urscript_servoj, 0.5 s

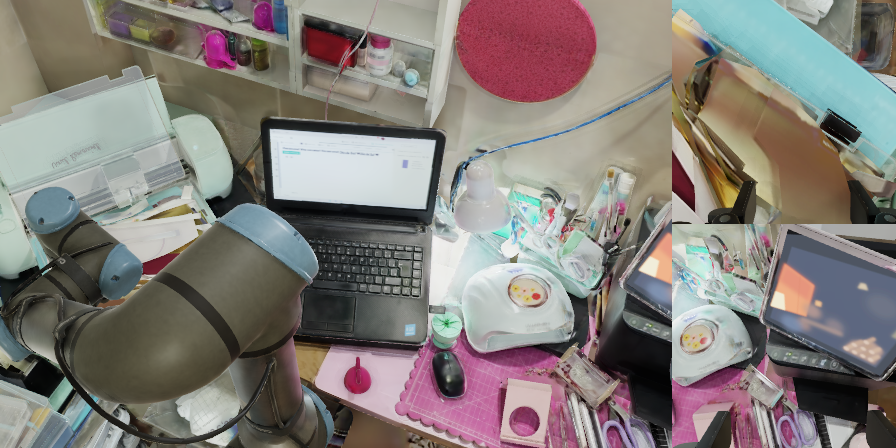R joints -73 -55 -112 -77 84 16, 377 -339 422, 47 0 -88, -2 -100 -1, 87. L joints -23 -93 -124 -45 88 166, 316 654 122, 6 10 -99, -99 17 -5, 63. Camera -229 50 1174, 62 16 -77, 24 -97 0
servoj([-1.2738, -0.9571, -1.9593, -1.3456, 1.4596, 0.2818]) # right
rq_move(1) # right
servoj([-0.4088, -1.6202, -2.1620, -0.7911, 1.5433, 2.8912]) # left
rq_move(73) # left

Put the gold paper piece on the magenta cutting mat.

servoj([-0.4099, -1.5762, -2.1359, -0.8559, 1.5445, 2.8903]) # left
rq_move(188) # left
